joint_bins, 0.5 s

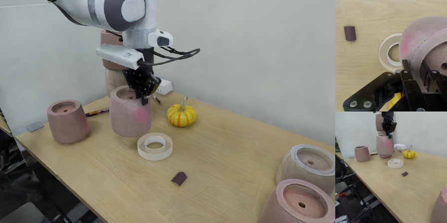R joints 3 -7 1 -127 3 121 3, 507 45 236, -1 4 -100, 3 100 4, 20. Camera 76 -368 556, 69 50 -52, 59 -81 0

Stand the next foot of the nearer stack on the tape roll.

123 150 120 140 129 137 114 1
